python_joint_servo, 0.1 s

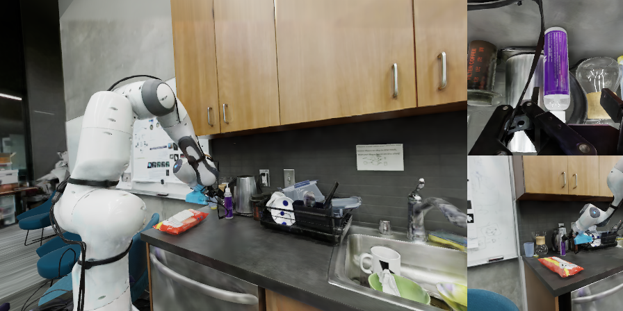R joints 9 10 3 -125 -127 168 135, 631 162 274, 80 1 -60, 0 100 1, 77. Camera -175 -526 524, 82 57 -2, 57 -82 -6
arm.servo_j([0.158, 0.171, 0.054, -2.179, -2.220, 2.928, 2.349])
arm.gripper.move(0.077)

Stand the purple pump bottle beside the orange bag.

arm.servo_j([0.159, 0.150, 0.053, -2.182, -2.220, 2.900, 2.351])
arm.gripper.move(0.076)
